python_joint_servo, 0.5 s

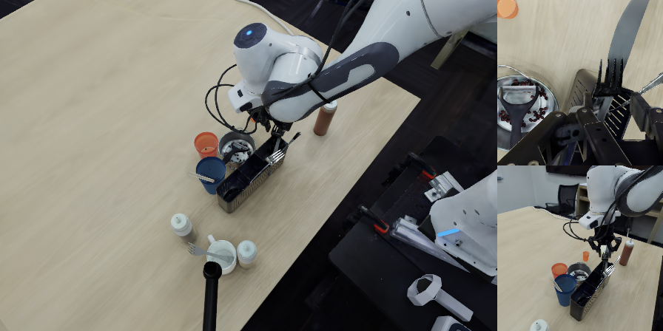R joints 9 23 13 -114 -12 125 -82, 521 186 152, -15 -16 -98, -92 -34 20, 41. Camera 211 593 921, 32 -32 -89, -69 -72 0
arm.servo_j([0.161, 0.404, 0.229, -1.991, -0.211, 2.176, -1.433])
arm.gripper.move(0.041)

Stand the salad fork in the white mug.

arm.servo_j([0.162, 0.434, 0.223, -1.985, -0.228, 2.201, -1.439])
arm.gripper.move(0.042)
